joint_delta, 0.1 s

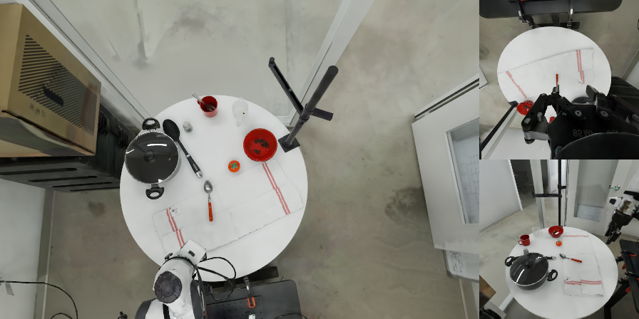R joints 0 -27 12 -159 3 142 11, 397 67 322, 16 -3 -99, 4 100 -2, 67. Camera 470 -126 1424, 20 -3 -98, -16 -99 0

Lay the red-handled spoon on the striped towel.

R475608493547477545485501
